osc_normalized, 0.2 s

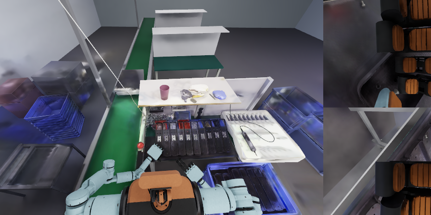R 269 -224 44, 45 2 -89, -86 -26 -44, 145, tips -79 -43 124, -126 -204 92, -100 -217 87, -14 -82 62, 5 -92 53. L 445 -5 28, 25 6 -97, 92 -33 21, 11, tips -72 86 97, -69 107 103, -45 113 101, -12 83 62, 8 92 53. Camera -84 0 1219, 68 -4 -73, -6 -100 0

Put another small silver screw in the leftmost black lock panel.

[0.000, 0.000, 0.000, 0.000, 0.000, 0.000, -1.00, 0.000, 0.000, 0.000, 0.000, 0.000, 0.000, 0.000, 0.000, 0.000, 0.000, 0.000, 0.000, 0.000, 0.000, 0.000, 0.000, 0.000, 0.000, -0.005, -0.004, 0.004, 0.83, 0.000, 0.000, 0.000, 0.000, 0.000, 0.000, 0.000, 0.000, 0.000, 0.000, 0.000, 0.000, 0.000, 0.000, 0.000]
